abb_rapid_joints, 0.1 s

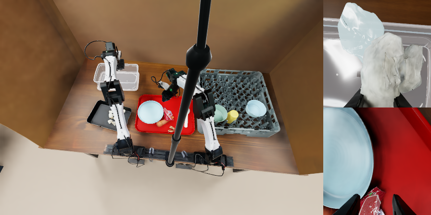R joints 31 135 116 -66 -24 -19, 368 59 81, -17 40 -90, 75 -55 -38, 32. L joints 18 141 139 -62 3 9, 559 409 155, 45 7 -89, 15 -99 -1, 24. Camera -178 43 992, 47 3 -88, 9 -100 1
T_ROB_R: MoveAbsJ [31.1,135.3,115.5,-65.7,-24.2,-19.3], vmax, fine, tool0;
T_ROB_R: g_MoveTo 31.9;
T_ROB_L: MoveAbsJ [18.0,140.5,138.5,-61.6,3.5,9.2], vmax, fine, tool0;
T_ROB_L: g_MoveTo 24.0;

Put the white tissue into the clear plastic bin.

T_ROB_R: MoveAbsJ [33.5,133.4,107.5,-55.8,-23.5,-12.2], vmax, fine, tool0;
T_ROB_R: g_MoveTo 32.4;
T_ROB_L: MoveAbsJ [15.7,137.9,127.6,-54.3,2.3,7.1], vmax, fine, tool0;
T_ROB_L: g_MoveTo 0.0;
